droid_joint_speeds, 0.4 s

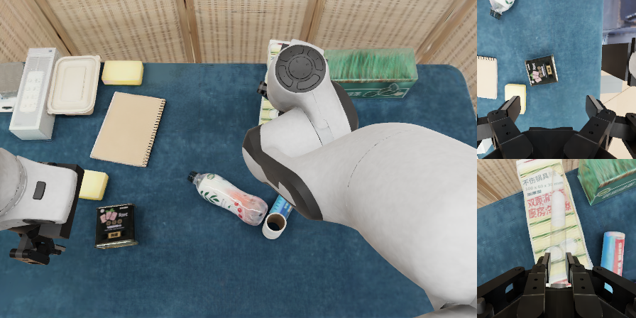R joints 21 17 -11 -125 -17 162 3, 638 -143 168, 39 -7 -92, -35 -93 -7, 19. L joints 0 -39 0 -154 0 115 48, 333 249 298, -1 0 -100, -100 5 1, 80. Camera 222 -34 865, 37 0 -93, 1 -100 1

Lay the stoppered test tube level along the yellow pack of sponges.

[0.33, 0.26, -0.43, 0.05, -0.40, 0.37, 0.24, 1.00, -0.02, 0.32, 0.11, -0.08, 0.06, 0.41, 0.36, 0.06]
